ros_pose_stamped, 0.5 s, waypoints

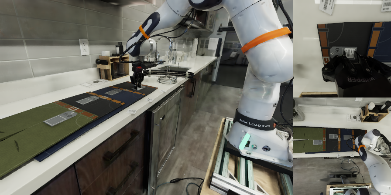R 647 -107 218, -1 0 -100, -4 100 0, 39. Camera 80 649 523, 50 -78 -37, -83 -55 3
pose: {position: {x: 0.6473, y: -0.1073, z: 0.2181}, orientation: {x: 0.019, y: -1.000, z: 0.000, w: 0.003}}
gripper: {position: 0.0386}

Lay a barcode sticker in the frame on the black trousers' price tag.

pose: {position: {x: 0.6472, y: -0.1069, z: 0.2190}, orientation: {x: 0.023, y: -1.000, z: 0.000, w: 0.000}}
gripper: {position: 0.0543}
